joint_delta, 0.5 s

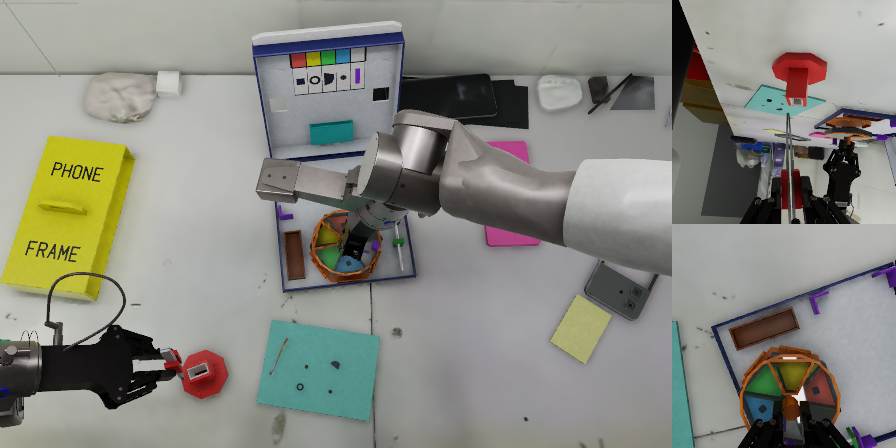R joints 98 21 -122 -89 78 47 17, 420 -22 60, 5 20 -98, 97 -23 0, 15. L joints -57 99 89 -122 126 0 48, 236 198 135, 10 -80 -59, 96 23 -14, 18. Camera 149 -1 863, 34 -1 -94, 0 -100 1

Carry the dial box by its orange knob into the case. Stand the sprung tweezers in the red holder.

R507496490501510492499485 L510472520523556623487482
